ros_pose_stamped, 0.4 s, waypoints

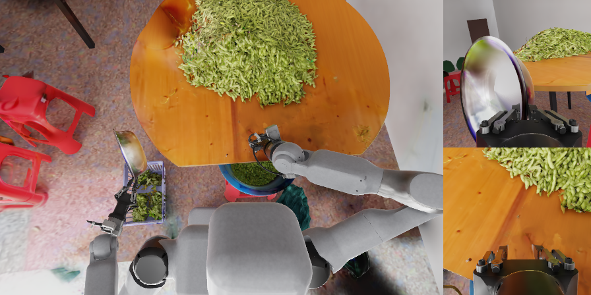R 444 -102 111, 52 26 -81, 44 -90 0, 40. L 293 401 22, 95 -25 -17, -28 -95 -14, 11. Camera 72 15 1117, 31 2 -95, 1 -100 -1
right_pose: {position: {x: 0.4436, y: -0.1017, z: 0.1112}, orientation: {x: -0.928, y: -0.215, z: -0.298, w: 0.069}}
right_gripper: {position: 0.0403}
left_pose: {position: {x: 0.2934, y: 0.4006, z: 0.0218}, orientation: {x: 0.751, y: -0.152, z: 0.642, w: 0.038}}
left_gripper: {position: 0.0113}

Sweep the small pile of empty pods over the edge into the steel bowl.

right_pose: {position: {x: 0.4435, y: -0.1016, z: 0.1110}, orientation: {x: -0.928, y: -0.215, z: -0.298, w: 0.069}}
right_gripper: {position: 0.0402}
left_pose: {position: {x: 0.3159, y: 0.3898, z: 0.1249}, orientation: {x: 0.732, y: -0.309, z: 0.608, w: 0.002}}
left_gripper: {position: 0.0000}
